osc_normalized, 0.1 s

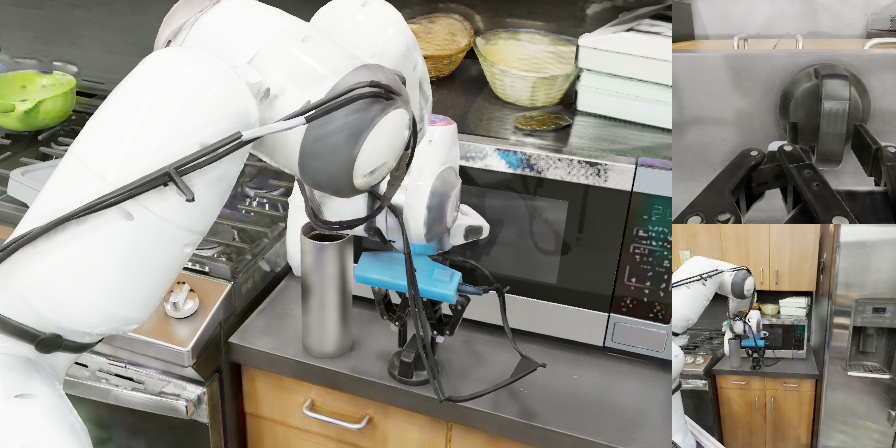R 622 202 41, 1 -1 -100, -46 89 -1, 45. Camera -93 -521 780, 54 69 -47, 79 -62 0

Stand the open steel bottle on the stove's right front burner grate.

[-0.002, 0.000, 0.126, 0.011, -0.017, 0.010, -0.01]
